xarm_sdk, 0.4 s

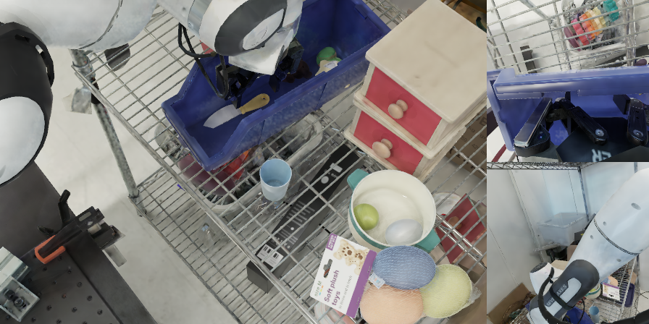R 680 176 41, -8 3 -100, 99 -15 -8, 70. Camera 328 -250 885, 27 36 -89, 79 -61 0
arm.set_servo_cartesian([680.1, 176.2, 40.7, -175.4, -1.1, 81.2])
arm.set_gripper_position(670)

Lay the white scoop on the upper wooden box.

arm.set_servo_cartesian([683.4, 177.7, 21.5, -175.9, -2.3, 81.4])
arm.set_gripper_position(672)
